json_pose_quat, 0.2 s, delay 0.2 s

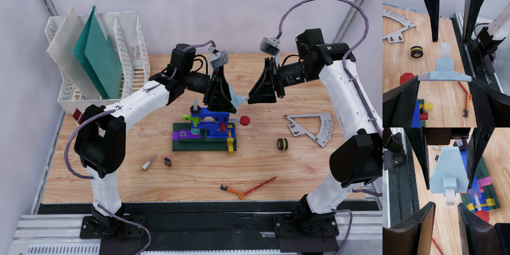R 296 -125 297, 4 92 -40, 93 -19 -33, 28. L 301 -75 262, -22 -97 -13, -92 16 37, 60. Camera -200 51 920, 53 0 -85, -1 -100 -1
{"right": {"position": [0.296, -0.125, 0.297], "rotation": [0.445, -0.700, -0.457, -0.321], "gripper": 0.028}, "left": {"position": [0.301, -0.075, 0.262], "rotation": [0.585, 0.571, -0.489, 0.306], "gripper": 0.060}}

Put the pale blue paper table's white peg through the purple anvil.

{"right": {"position": [0.299, -0.155, 0.303], "rotation": [0.443, -0.710, -0.449, -0.315]}, "left": {"position": [0.308, -0.028, 0.275], "rotation": [0.594, 0.600, -0.464, 0.268], "gripper": 0.018}}
